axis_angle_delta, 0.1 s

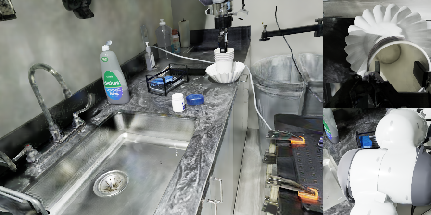R 413 -501 132, -2 2 -100, -1 100 2, 54. Camera 265 538 428, 39 -79 -47, -92 -37 -15

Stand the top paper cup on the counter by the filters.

position: -0.1 0.0 -1.0; rotation: -0.75 -0.67 0.00 1.1; gripper: 5.4
